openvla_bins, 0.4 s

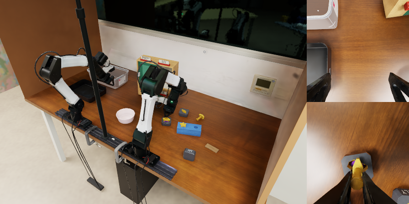R 82 78 1341, -25 75 61, 27 -55 79, 18. L -310 -133 1483, 28 47 84, 83 33 -46, 87. Camera 901, -1 -82 -57

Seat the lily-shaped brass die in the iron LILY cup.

149 106 130 125 160 139 0 128 128 128 128 128 128 241
